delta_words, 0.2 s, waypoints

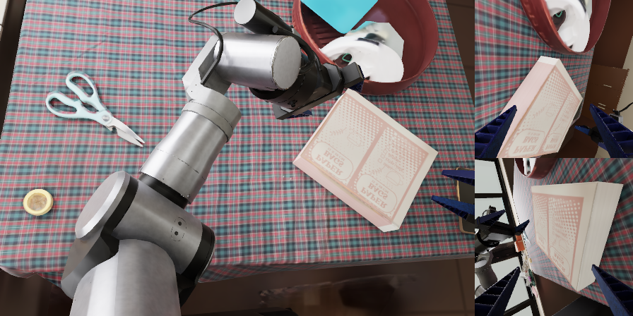R 516 596 155, -75 50 44, 43 87 -25, 103. L 306 600 316, 73 65 21, 62 -76 17, 103. Camera 711, 19 94 29, 98 -19 0

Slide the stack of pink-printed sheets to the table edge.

R left 1 down 10 near 1 tipaway 0 L right 1 down 10 near 1 tipaway 0
